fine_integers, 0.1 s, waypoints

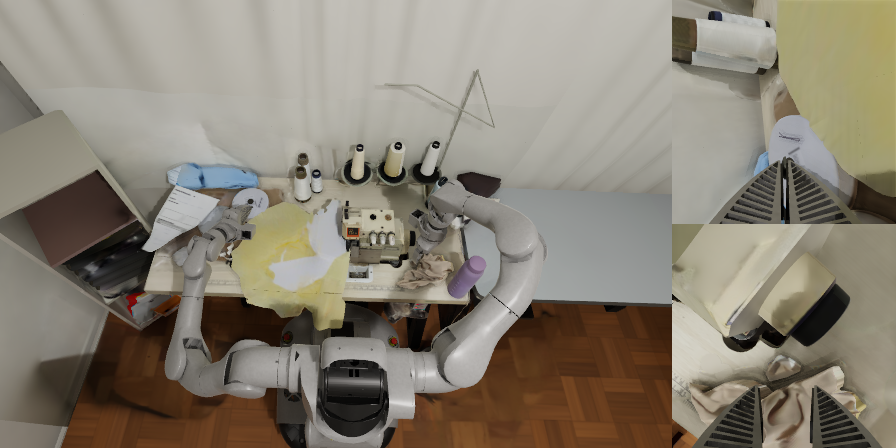R 481 -281 71, 0 -1 -100, 64 -77 1, 49. L 652 385 96, 82 -18 -54, -53 11 -84, 3. Camera -161 46 1324, 52 0 -85, 3 -100 2
48101,-28060,7142,29479,10683,7,4854,65161,38506,9587,-14639,18083,-9989,349

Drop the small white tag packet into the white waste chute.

48711,-27558,5052,29522,10840,-97,4992,67331,41309,9236,-14544,18082,-10048,0
